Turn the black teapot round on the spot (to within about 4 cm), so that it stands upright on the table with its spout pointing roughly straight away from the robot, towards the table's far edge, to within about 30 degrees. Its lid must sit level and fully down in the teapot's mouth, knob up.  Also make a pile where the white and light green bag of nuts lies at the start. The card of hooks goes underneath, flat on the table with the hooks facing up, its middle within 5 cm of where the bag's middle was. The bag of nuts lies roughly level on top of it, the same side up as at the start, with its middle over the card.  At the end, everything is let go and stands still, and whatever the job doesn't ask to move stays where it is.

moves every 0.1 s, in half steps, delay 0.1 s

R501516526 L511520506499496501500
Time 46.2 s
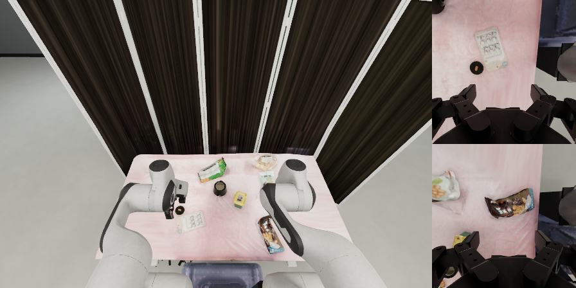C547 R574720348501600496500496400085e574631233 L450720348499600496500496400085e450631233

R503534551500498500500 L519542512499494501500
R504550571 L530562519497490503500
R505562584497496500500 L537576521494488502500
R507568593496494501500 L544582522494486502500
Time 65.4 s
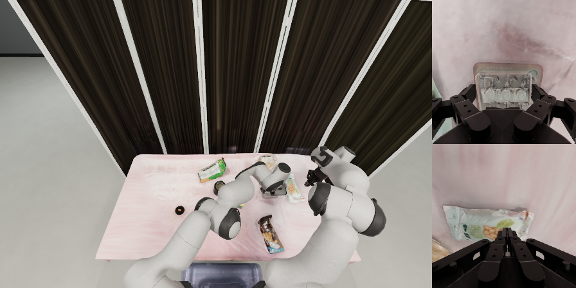C547 R646763406466594496511499401001e608650318 L593789407499599510400500494085e503695328

L497496497
L499496499
L499496499
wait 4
L499472496
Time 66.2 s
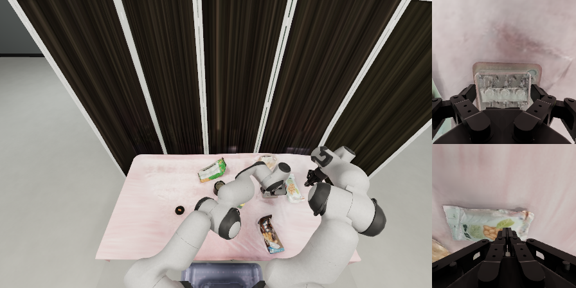C547 R646763406466594496511499401001e608650318 L593789407499599510400500493085e503695328

L496446493
L499446493495486497500
L501456492489470494500
L503476492484456491487
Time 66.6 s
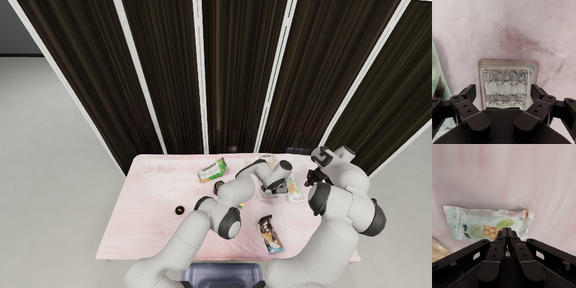C547 R646763406466594496511499401001e608650318 L594781407499600508401501487083e503693328

L507494496482450489487
L513502502481446488490
L519508507481444488500
L525512510481444485500
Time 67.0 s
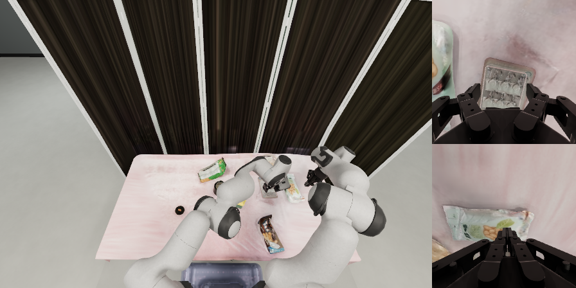C547 R646763406466594496511499401001e608650318 L593778406501600501406501467072e503694328

L531514510483444483500e529622482
L533516511483444483500
L530516513483440483500e519592486
L519518521484436482500
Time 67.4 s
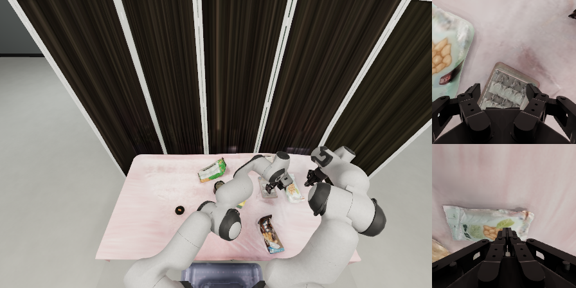C547 R646763406466594496511499401001e608650318 L598777405508599493416503445072e504702328

L513518518489454488500
L514514509494470490500
L514510504496482493500
L514506501498488494500
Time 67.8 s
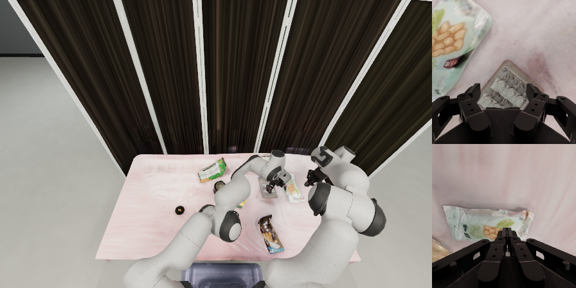C547 R646763406466594496511499401001e608650318 L597779407513599491427504432072e505707327

L513506499498490494500
L513506499499492496500
L511508498499494496500
L507508499
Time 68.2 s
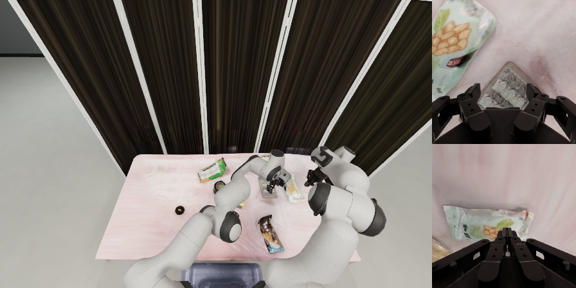C547 R646763406466594496511499401001e608650318 L599779407515598491429504430072e505709327

L504504499
hold
hold
L499496501
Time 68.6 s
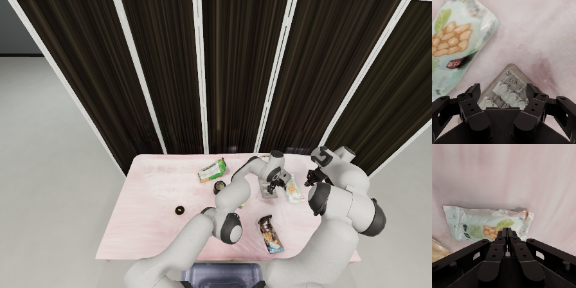C547 R646763406466594496511499401001e608650318 L599779407516598491430505429072e506711326

hold
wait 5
L503500500500498500500e499494501
L515502502500488494500e494488505
L529504506499474490500e489476512
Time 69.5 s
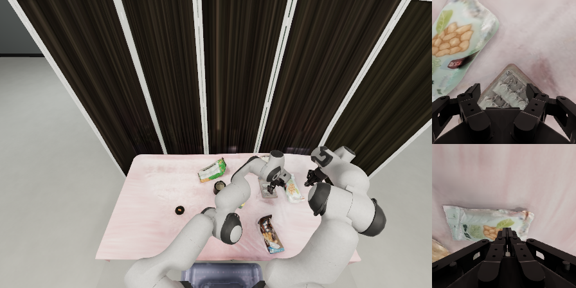C547 R646763406466594496511499401001e608650318 L600779407517598490431505428072e506711326

L543506510498458483500e480462520
L549510513496444480500e471446528
L542508514491432478500e461430534
L532504512486426475500e454418538
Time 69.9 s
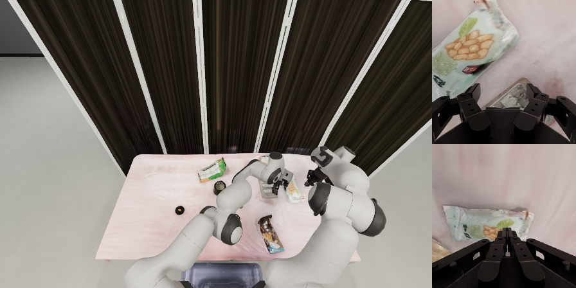C547 R646763406466594496511499401001e608650318 L609781408530595494451510413072e505709327

L518500511483424475500e448408541
L502498506479426476500e448406538
L490496498477432480500e450408534
L480496496480442483500e454414527
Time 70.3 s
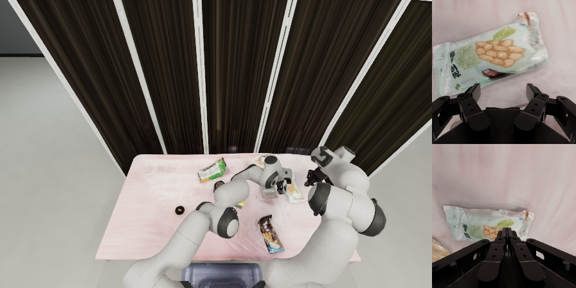C547 R646763406466594496511499401001e608650318 L614781411545590500488506401072e501703331

L475496493485458489500e460426522
L474496491490474495500e469438517
L474496491494486500500
L478494493496492501500
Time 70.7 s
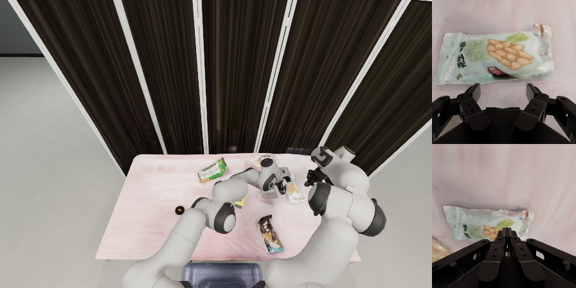C547 R646763406466594496511499401001e608650318 L614781411548587503504501400072e498698333

L479494494
L479496497
L481504493
L483516483
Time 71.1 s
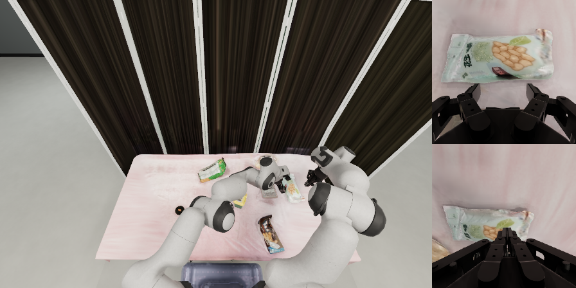C547 R646763406466594496511499401001e608650318 L612777413550587504507501400072e497695333

L490526477
L497530476
L503522482
L503512492
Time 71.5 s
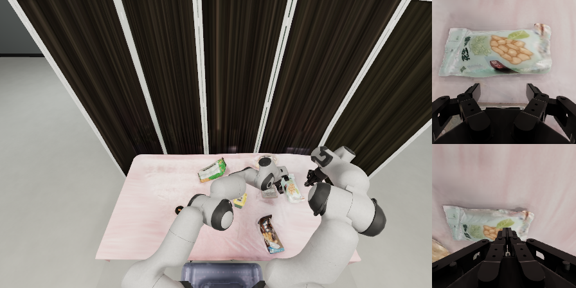C547 R646763406466594496511499401001e608650318 L610781410548588502507499400072e495693334

L504502502
L504496507
L504496507
L505496506
L504496504
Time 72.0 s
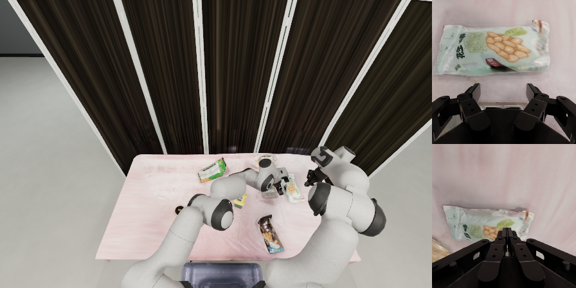C547 R646763406466594496511499401001e608650318 L610781410548588502507499400072e496693334

L505498503
L503500503
hold
hold
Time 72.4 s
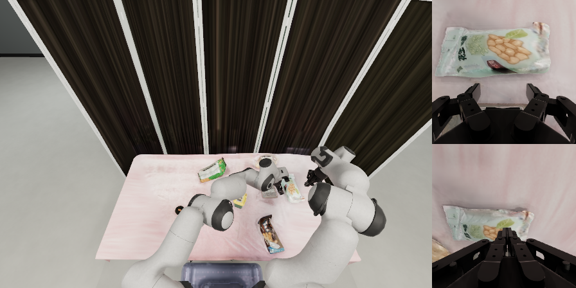C547 R646763406466594496511499401001e608651319 L611780410548588503507500400072e496693334

L500504500
L500504500
R502522509502502493499 L501504499
R506546516502504487499 L501504499
R502544511501502489499 L501504499
R501552510501502489499
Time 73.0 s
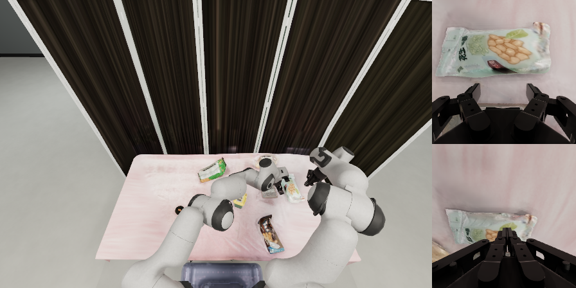C547 R647767408470595497510500400001e608652320 L611780410548588503507500400072e496693334

R504550510501504489499
R509546510499504487499
R508532503499504490499
R508526503498504491499
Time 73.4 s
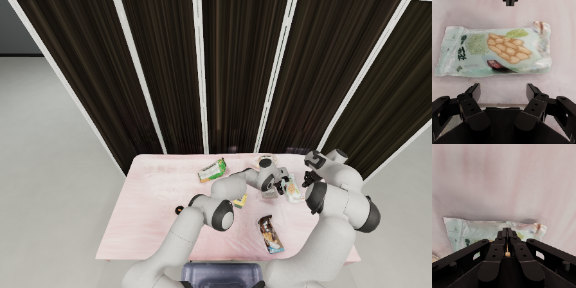C547 R647774411474597498509501400001e608654322 L611781410548588503507500400072e496694334

R508522503499504493499
R510520502499502493499
R510520502499502493499
R508520501499502493499
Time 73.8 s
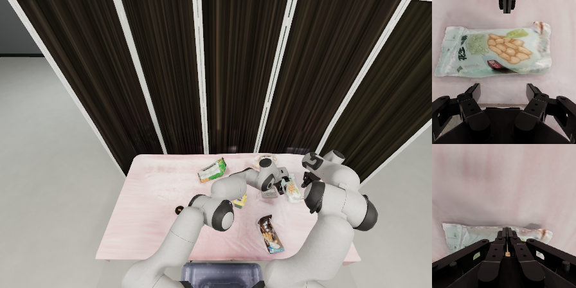C547 R647777412477597499508501400001e608656324 L611781410548588503507500400072e496694334

R507520502499502493499
R507520502499502493499
R506516500499502493499
R506510498499502496499
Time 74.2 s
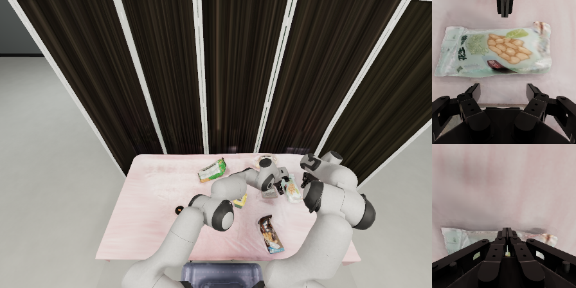C547 R647780413479598499508501400001e608657325 L611781410548588503507500400072e496694334

R507504496
R507502493
R507500493
R506500495
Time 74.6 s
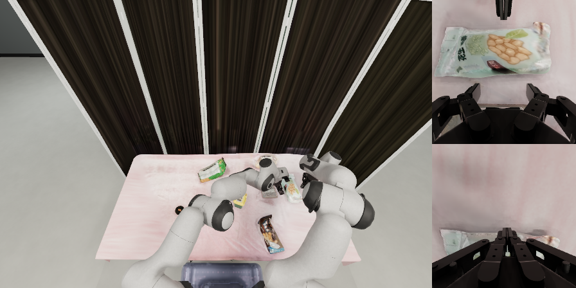C547 R648781413480598499507501400001e608657325 L611781410548588503507500400072e496694334

R504500496
hold
hold
hold
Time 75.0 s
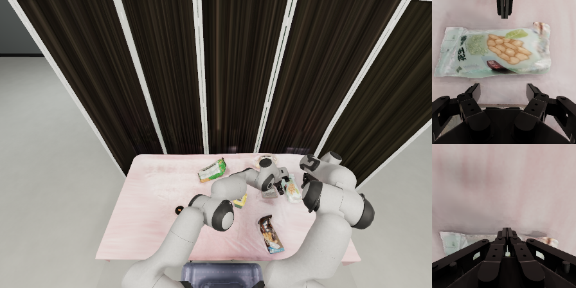C547 R648781412480598499507500400001e607657325 L611781410548588503507499400072e496694334

hold
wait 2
R499516499 L500522500
R497534497 L503546500
R496540498 L504548502
